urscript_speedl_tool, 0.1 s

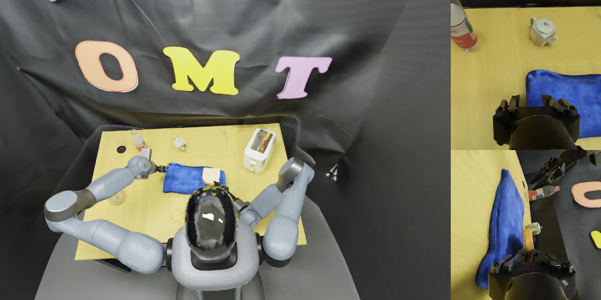R -60 1335 618, -62 22 76, 3 -95 30, 11. L -350 1312 682, 12 91 40, 99 -10 -8, 46. Camera 1406, 0 85 53, 100 0 0

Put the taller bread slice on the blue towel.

speedl(in_tool([0.000, -0.008, -0.001, 0.00, 0.00, 0.00]), a=5) # right
rq_move(235) # right
speedl(in_tool([0.000, 0.000, 0.000, 0.00, 0.00, 0.00]), a=5) # left
rq_move(140) # left
